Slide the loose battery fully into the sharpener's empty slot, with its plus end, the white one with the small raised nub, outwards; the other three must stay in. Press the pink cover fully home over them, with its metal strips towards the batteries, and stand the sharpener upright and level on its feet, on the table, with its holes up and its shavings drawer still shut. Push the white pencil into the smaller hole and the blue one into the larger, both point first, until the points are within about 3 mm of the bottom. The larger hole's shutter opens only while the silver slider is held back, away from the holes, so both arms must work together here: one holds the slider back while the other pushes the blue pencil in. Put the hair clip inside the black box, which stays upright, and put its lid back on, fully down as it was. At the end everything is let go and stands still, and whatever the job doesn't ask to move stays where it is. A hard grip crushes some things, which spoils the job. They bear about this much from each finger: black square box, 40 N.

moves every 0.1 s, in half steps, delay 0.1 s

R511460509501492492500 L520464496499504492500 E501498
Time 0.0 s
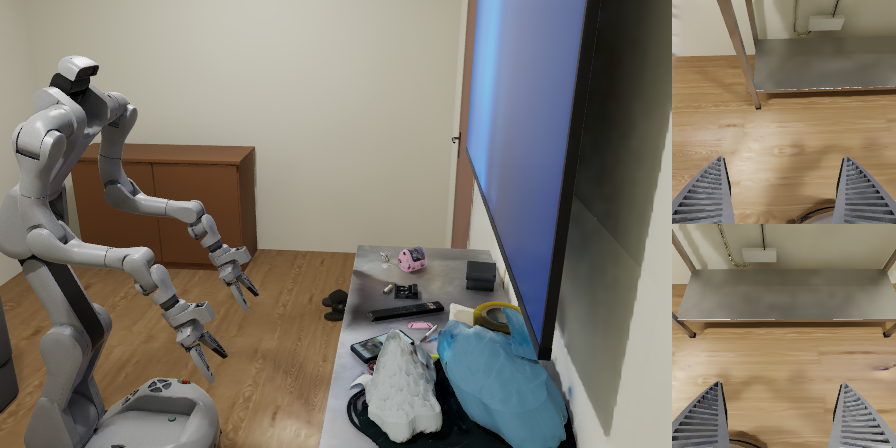C520 R411762641552585495489500401119e291659665 L421763752549587493486500401119e305659779 E500530

R524418517500486482500 L537426493496506484500
R525402523500482480500 L543408493496508480500
R521402524500480480500 L539410493496508480500
R521402524500480480500 L540410495498508480500
R521402526500480480500 L544408495498508480500
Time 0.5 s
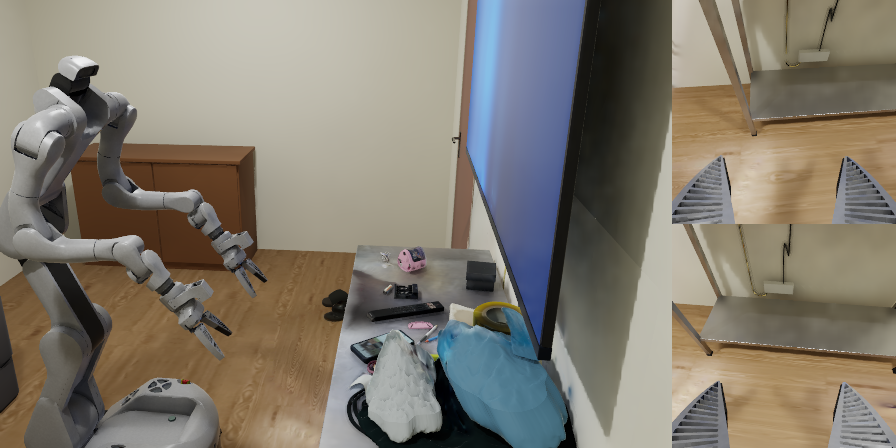C520 R417741645564577502502501400119e283658660 L430745749560579487480499402119e302657783 E500530

R518400532500480480500 L541404493496508480500
R512402535500480480500 L540402495495506478500
R501406542501476488500 L530402496498506484500
R493406545500472496500 L521404493499508488500
R485408544498470500500 L514400496499508494500
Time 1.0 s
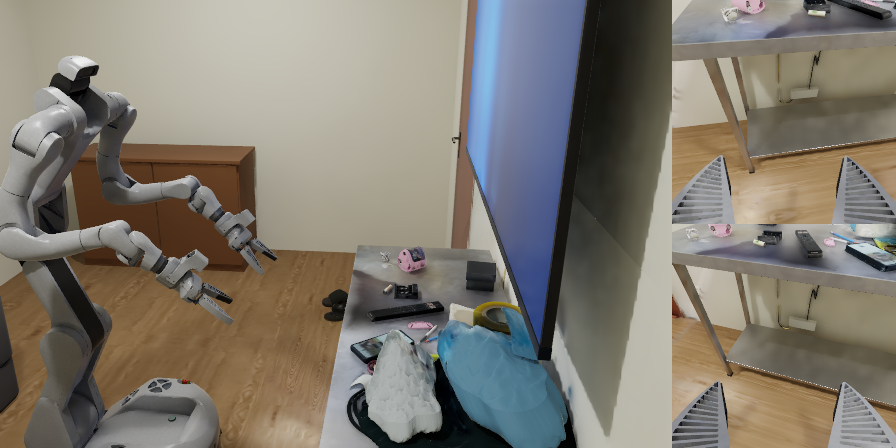C520 R420716655573567516521500402119e277657651 L439721747571568480474499403119e301656788 E500530

R485406542498472500500 L510396497500508496500
R485406544498472500500 L508392497500508496500
R485406546500472500500 L505394495500508496500
R485404544500472498500 L503392496500506498500
R485404544498472498500 L503392496500506498500
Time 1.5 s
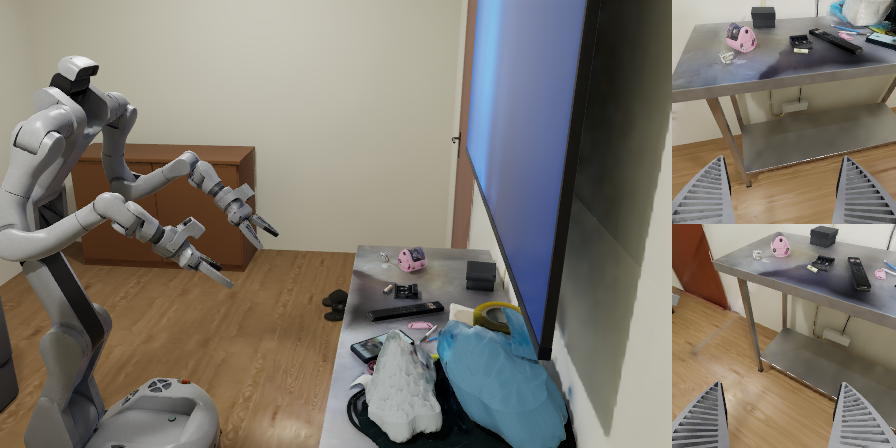C520 R415694668566567534545501411119e283656636 L440696746571566475467499405119e306655793 E500530

R485404546498472498500 L511420495499506492500
R497440523498484498500 L505434505504504500500
R496440521498484498500 L498418504502504502500e572418624
R495460513498490500500e541468424 L498430516e561428605
R503478496494496501500e526476452 L496444519506502501500e548442579
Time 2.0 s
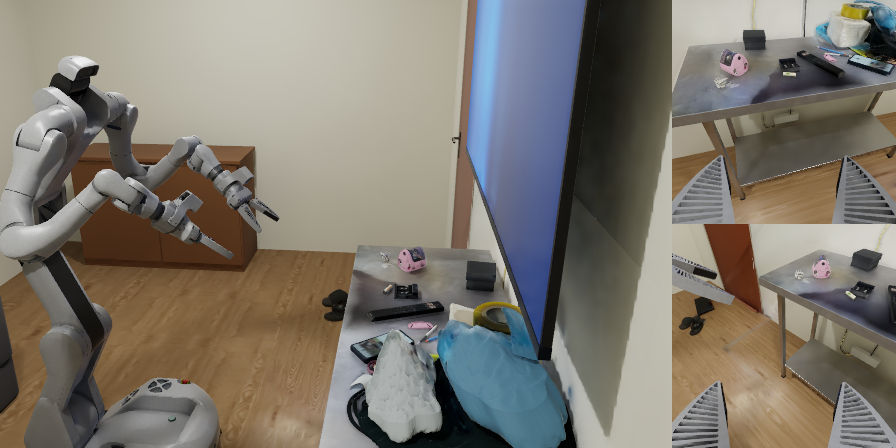C520 R412677679559566547561502421119e294653623 L441681742572563470463497407119e314650803 E500530

R506496487 L498462520e533458552
R506498487e497504508 L504480520e517478524
R503498494e490510517 L505494509
R503500496e490510517 L502498504
R503500496e490510519 L502498504
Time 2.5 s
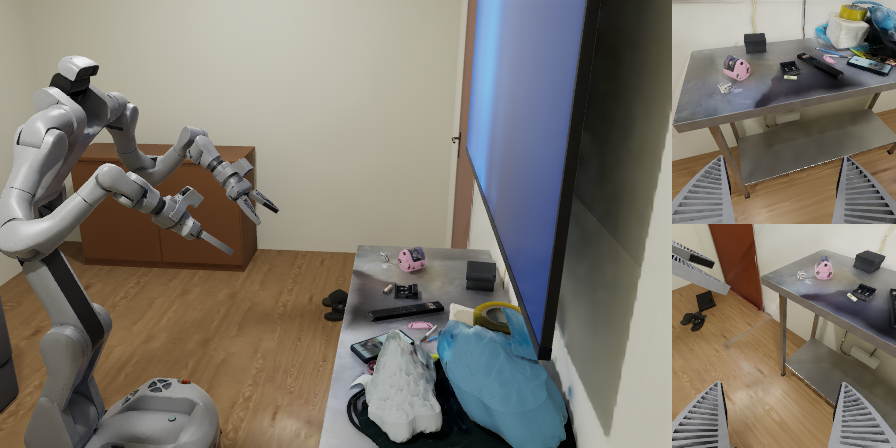C520 R412675678558567546562500422119e299650615 L440675744571564471462500407119e319643812 E500530

Re488510518 L502498504
Re488510518
Re488510520
Re488510520
Re488510520
Re488510518
B505501500
B510502500
B514502500
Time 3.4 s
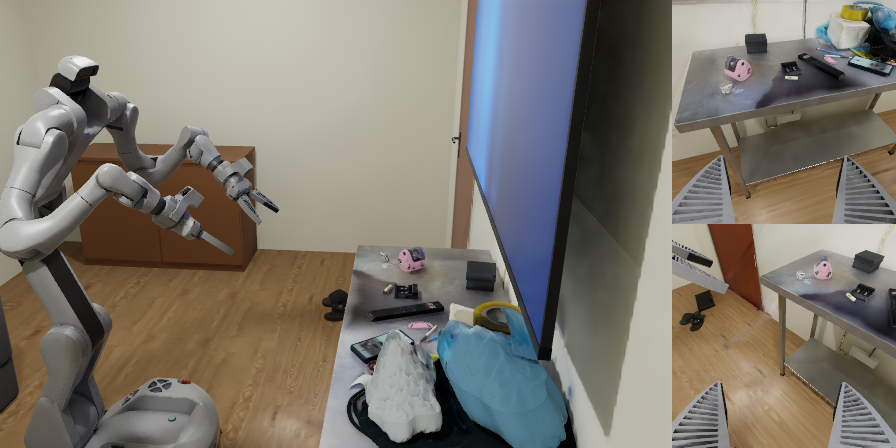C520 R412675678558567546562500422119e299650615 L441675745571564471462500407119e320643812 E500530

B518503500
B520504500
B521505501
B522505501
B522505500
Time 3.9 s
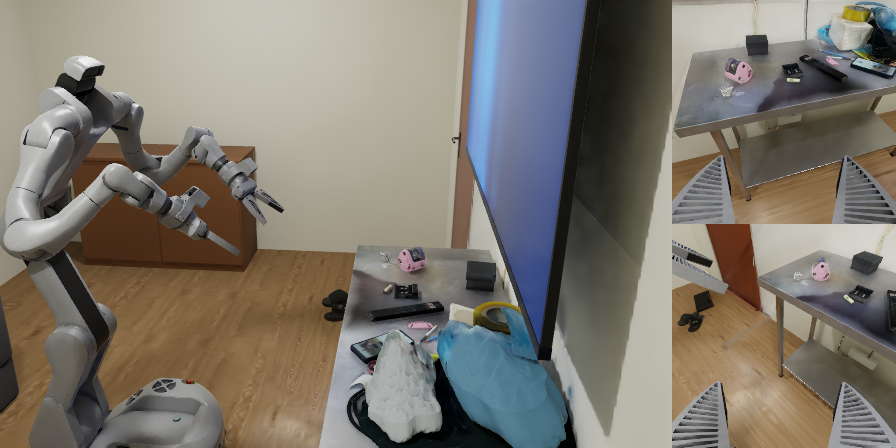C520 R417675677558567546562500422119e304650615 L446675745571564471462500407119e324643812 E500530

B522505500
B522505500
B522505500
B522505500
B522505501
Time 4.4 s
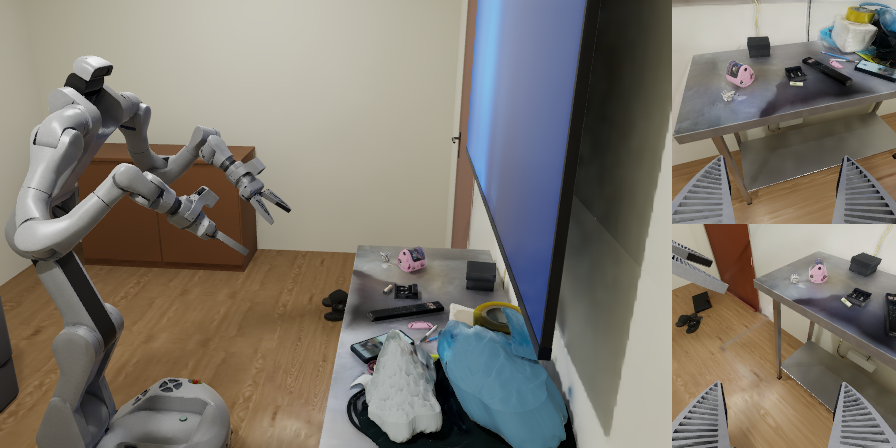C520 R424675678558567546562500422119e310650615 L452675745571564471462500407119e331643812 E500530

B521505501
B521506500
B521506500
B522506500
B522505501
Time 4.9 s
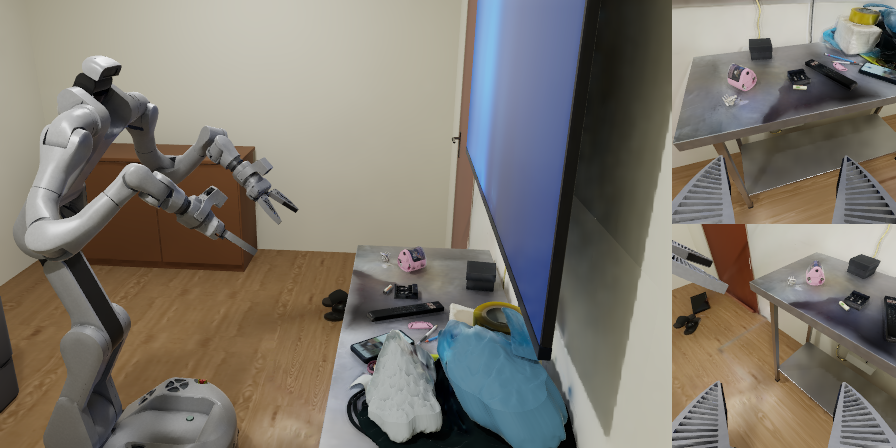C520 R430675678558567546562500422119e317650616 L458675745571564471462500407119e337643812 E500530

B522505500
B522505500
B522505500
B522505501
B522505501
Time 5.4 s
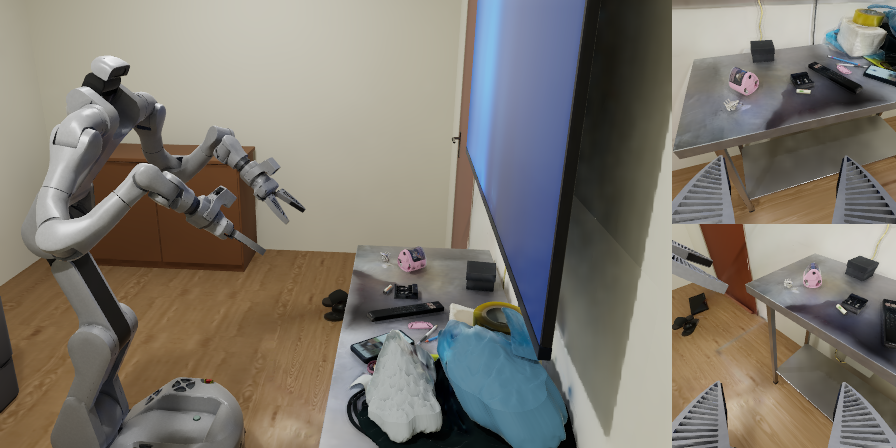C520 R436675679558567546562500422119e323650616 L465675746571564471462500407119e343643813 E500530

B522505501
B522505501
B521505500
B521505500
B521505501
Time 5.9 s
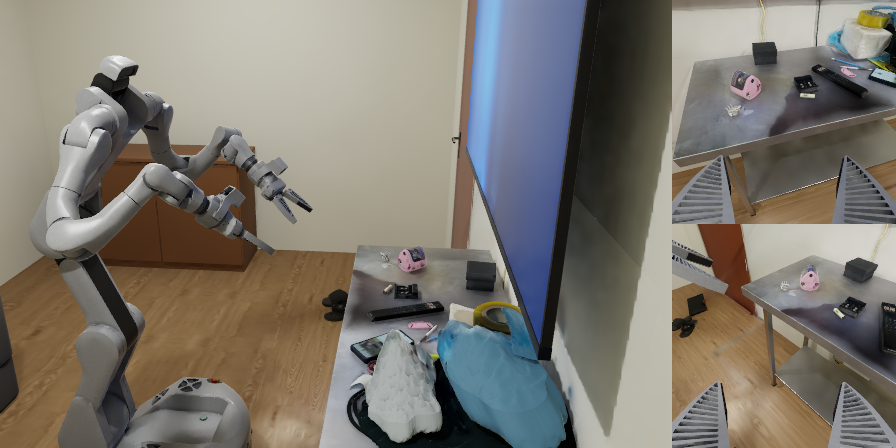C520 R443675679558567546562500422119e330650616 L471675746571564471463500407119e350643813 E500530

B522506501
B522506501
B522506501
B522505500
B522505501
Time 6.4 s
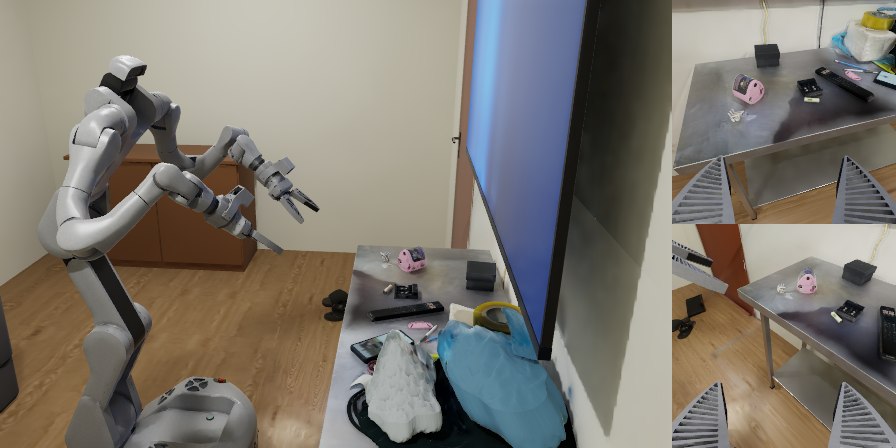C520 R449675680558567546562500422119e336650617 L478675747571564471463500407119e356643814 E500530

B522505501
B522505500
B522505500
B522505501
B521505501
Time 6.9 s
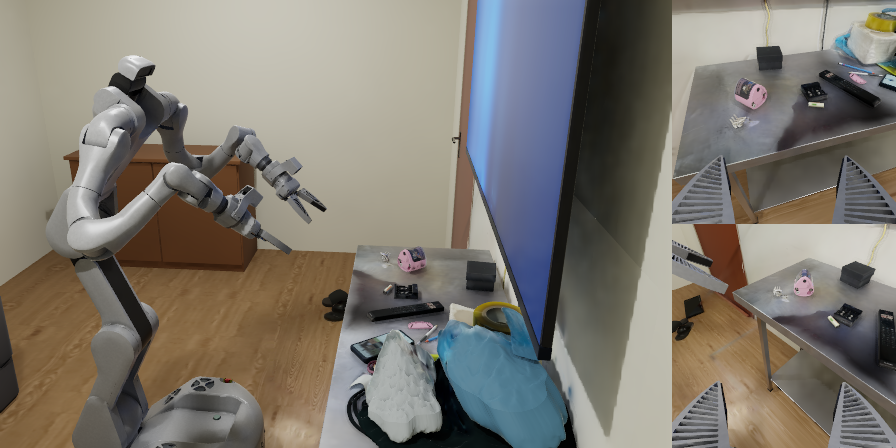C520 R456675680558567546562500422119e343650617 L484675747571564471463500407119e362643814 E500530

B521505501
B521505500
B522505500
B522505501
B522506501
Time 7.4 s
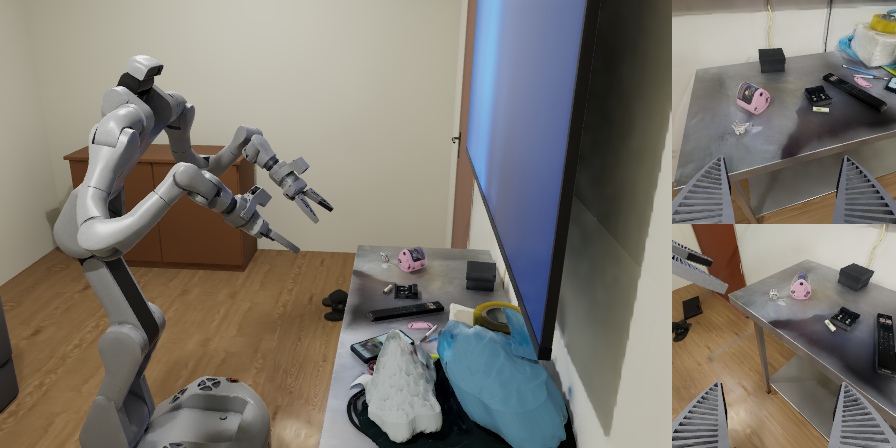C520 R462675680558567546562500422119e349650617 L490675748571564471463500407119e368643814 E500530

B522506501
B522506501
B522505500
B522505501
B522505501
